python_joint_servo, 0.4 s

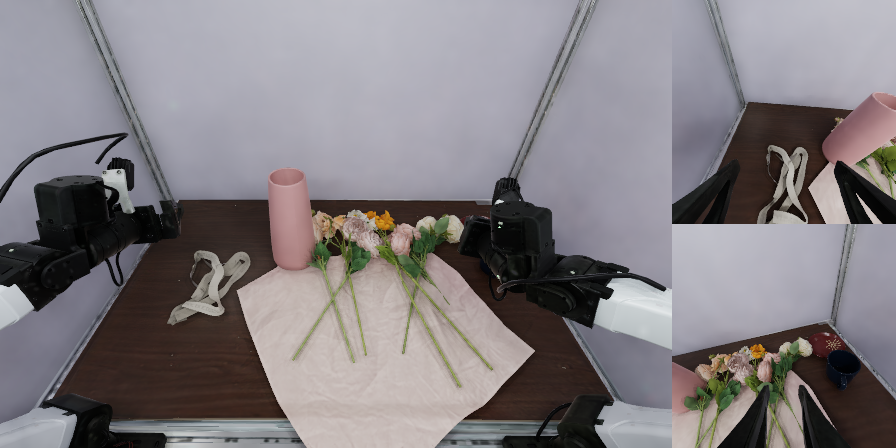R joints 39 61 44 -6 40 25, 326 -279 265, 96 -6 -28, -11 -98 -16, 31. L joints -13 53 48 -16 -12 -10, 330 353 288, 94 -2 -34, 1 -100 9, 94. Camera -157 0 667, 77 0 -64, 0 -100 1
right.servo_j([0.677, 1.060, 0.773, -0.101, 0.700, 0.433])
right.gripper.move(0.031)
left.servo_j([-0.229, 0.925, 0.840, -0.277, -0.201, -0.174])
left.gripper.move(0.094)

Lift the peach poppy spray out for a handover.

right.servo_j([0.826, 1.257, 0.983, -0.424, 0.730, 0.642])
right.gripper.move(0.030)
